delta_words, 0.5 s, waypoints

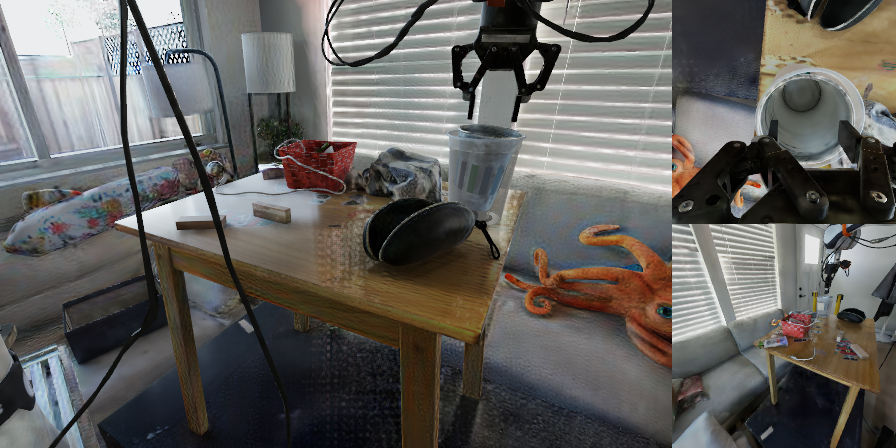R 236 62 570, -1 100 6, -92 -3 39, 58. Camera 230, -1 38 92, 100 2 0

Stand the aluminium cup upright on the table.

R right 2 down 6 tipaway 2 tipleft 4 close 1
